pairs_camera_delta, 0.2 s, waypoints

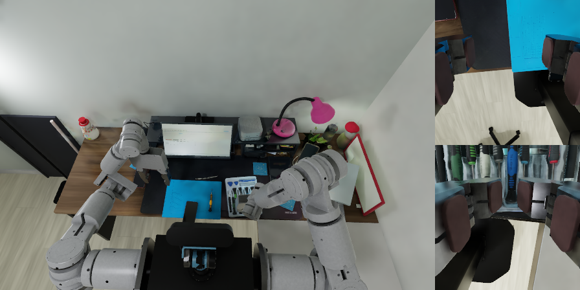R 160 353 1339, -3 41 91, 100 -2 4, 29. L -303 182 1239, -1 57 82, 99 13 -8, 96. Camera 1334, 1 -57 -82

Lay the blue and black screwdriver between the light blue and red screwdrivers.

R: position x=+0 y=+2 z=+2 rotation rx=+0.0 ry=+0.0 rz=-0.2 grip=-1 | L: position x=+0 y=+0 z=+0 grip=-1
